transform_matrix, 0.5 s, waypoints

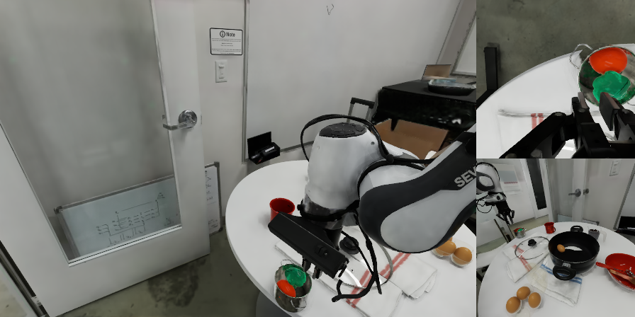R 511 372 146, 0 0 -100, 100 8 0, 17. Camera 329 717 612, 72 -52 -46, -58 -81 1
matrix: -0.080 0.997 0.001 0.511 0.997 0.080 -0.005 0.372 -0.005 0.001 -1.000 0.146; gripper: 0.017

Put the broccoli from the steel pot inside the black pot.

matrix: -0.083 0.997 -0.002 0.506 0.997 0.083 -0.003 0.372 -0.003 -0.002 -1.000 0.060
